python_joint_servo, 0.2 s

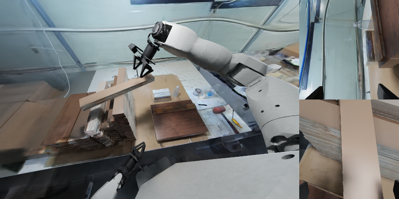R joints -79 -50 66 96 -33 -40 76, 593 -93 548, -5 64 -76, 100 7 0, 88. L joints -8 55 -52 -117 -67 -4 -23, 297 18 197, 47 -88 0, 0 0 -100, 56. Torso joints -38. Base. Head -25 52. Camera 179 26 825, 56 -26 -78, -42 -91 0
right.servo_j([-1.373, -0.876, 1.160, 1.677, -0.582, -0.692, 1.324])
right.gripper.move(0.088)
left.servo_j([-0.145, 0.958, -0.911, -2.049, -1.177, -0.067, -0.394])
left.gripper.move(0.056)
torso.move(-0.038)
base.move(0.000, 0.000, 0.000)
head.move(-0.434, 0.901)

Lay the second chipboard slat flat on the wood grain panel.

right.servo_j([-1.377, -0.770, 1.174, 1.658, -0.579, -0.741, 1.281])
right.gripper.move(0.090)
head.move(-0.434, 0.899)
